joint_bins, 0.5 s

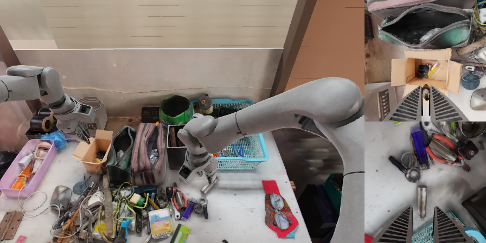R joints 28 -21 -130 -110 16 -33 57, 504 -105 97, 20 -18 -96, 68 73 1, 39. L joints -40 44 152 -72 -38 -1 -54, 638 376 188, 22 -4 -97, -97 13 -22, 13. Camera -16 -8 883, 73 -1 -68, -1 -100 0

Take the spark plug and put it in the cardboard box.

119 134 121 135 122 127 123 86 141 126 127 132 128 127 137 1
